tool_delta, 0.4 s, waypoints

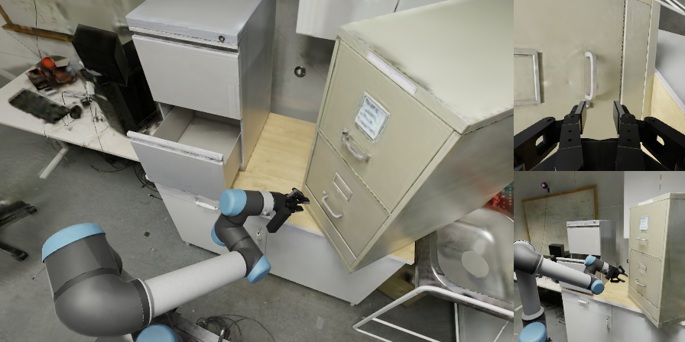R 157 835 502, 80 53 29, -47 85 -25, 32. Camera 1102, 0 79 61, 100 -1 0

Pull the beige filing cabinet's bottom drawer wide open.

R518489526494509502501
